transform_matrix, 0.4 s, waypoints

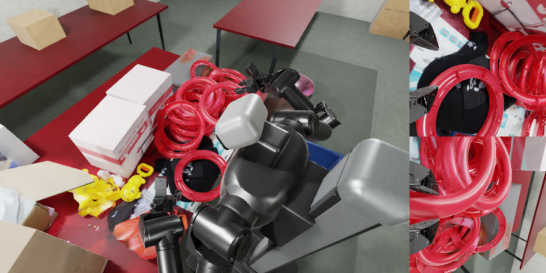R 417 -562 288, 78 -17 -60, 1 -96 29, 40. L 336 132 154, 41 -58 -70, -82 -58 0, 58. Camera -45 357 1104, 38 -49 -79, -79 -61 0
right matrix: 0.621 0.010 0.784 0.417 0.229 -0.958 -0.170 -0.562 0.750 0.285 -0.597 0.288; gripper: 0.040
left matrix: 0.406 -0.817 0.409 0.336 -0.576 -0.577 -0.580 0.132 0.710 0.000 -0.705 0.154; gripper: 0.058

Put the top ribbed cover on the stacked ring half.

right matrix: 0.597 0.199 0.777 0.407 0.346 -0.938 -0.026 -0.407 0.723 0.285 -0.629 0.250; gripper: 0.023
left matrix: 0.438 -0.763 0.474 0.367 -0.473 -0.645 -0.600 0.103 0.764 0.039 -0.644 0.168; gripper: 0.059
